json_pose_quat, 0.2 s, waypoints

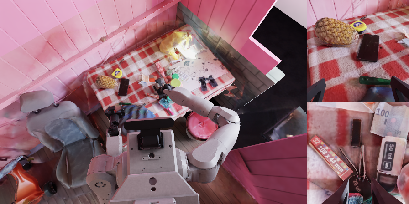R 575 -91 77, 34 18 -92, 48 -88 0, 29. L 445 264 139, 93 5 -35, 5 -100 -1, 88. Camera 4 -17 1365, 35 0 -94, -5 -100 -2
{"right": {"position": [0.575, -0.091, 0.077], "rotation": [0.047, -0.951, -0.241, -0.189], "gripper": 0.029}, "left": {"position": [0.445, 0.264, 0.139], "rotation": [0.016, -0.822, -0.018, -0.568], "gripper": 0.088}}

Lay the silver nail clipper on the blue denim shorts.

{"right": {"position": [0.587, -0.087, 0.078], "rotation": [0.046, -0.951, -0.241, -0.188], "gripper": 0.028}}
